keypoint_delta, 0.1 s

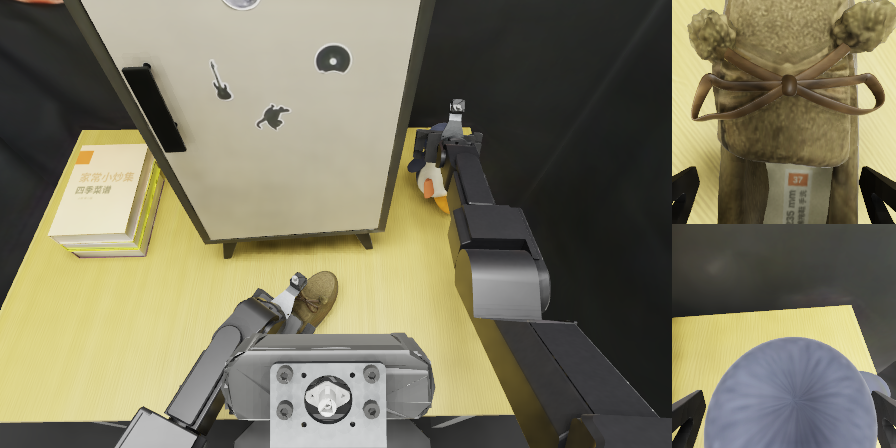R 260 700 664, 7 55 83, 100 0 -8, 99. L -99 830 260, 21 94 27, 81 -2 -59, 99. Camera 886, 1 85 52, 100 -1 0

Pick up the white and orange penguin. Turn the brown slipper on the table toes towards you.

R501505505501502500501502499 L508508501502501498496499504
